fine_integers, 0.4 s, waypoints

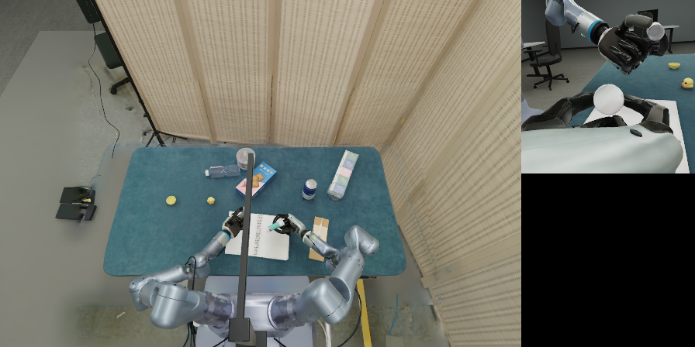R 355 -86 135, -23 97 -1, 97 23 -9, 24, tips -1 104 106, -21 126 131, -26 79 87, -42 74 79, -59 69 77. L 412 36 196, 59 -65 47, 70 14 -70, 23, tips 2 93 115, 21 118 144, 30 69 105, 44 68 91, 58 62 77. Camera -109 -31 1384, 51 1 -86, 1 -100 0
35451,-8626,13550,-10882,-12603,-9666,2384,-115,10417,10627,-2065,12646,13137,-2599,7873,8674,-4157,7440,7874,-5879,6878,7749,41165,3587,19613,-453,12185,-15518,2333,183,9268,11547,2104,11761,14407,2975,6896,10535,4398,6806,9097,5802,6199,7655

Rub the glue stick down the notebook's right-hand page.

38222,-8676,15390,-10268,-9558,-10818,0,-122,10407,10648,-2063,12621,13131,-2599,7873,8674,-4157,7440,7874,-5878,6878,7749,41070,2891,19527,-400,12197,-15553,0,195,9241,11593,2100,11674,14385,2973,6895,10531,4398,6806,9097,5802,6200,7653
